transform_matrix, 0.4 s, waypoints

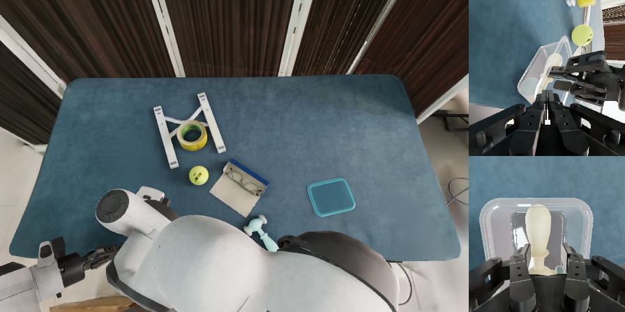R 302 225 45, -3 1 -100, -28 -96 0, 39. L 248 310 78, 45 -72 -53, 28 -45 85, 1. Camera 208 -24 870, 39 1 -92, 2 -100 0
right matrix: 0.959 -0.284 -0.026 0.302 -0.284 -0.959 0.009 0.225 -0.027 -0.002 -1.000 0.045; gripper: 0.039
left matrix: 0.847 0.278 0.453 0.248 0.532 -0.446 -0.720 0.310 0.002 0.851 -0.526 0.078; gripper: 0.001

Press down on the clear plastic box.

right matrix: 0.957 -0.292 0.000 0.307 -0.292 -0.957 0.002 0.233 0.000 -0.002 -1.000 0.036
left matrix: 0.851 0.280 0.444 0.246 0.525 -0.449 -0.723 0.309 -0.003 0.849 -0.529 0.075; gripper: 0.000
